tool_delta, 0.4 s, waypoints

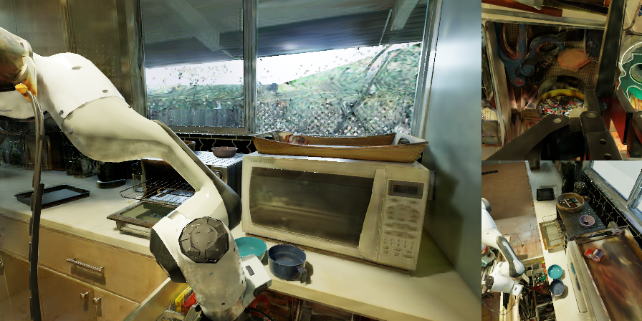R -11 472 445, 12 90 42, -95 -2 30, 16. Camera 433, 0 18 98, 100 0 0

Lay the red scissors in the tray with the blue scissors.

R497474565502502498484
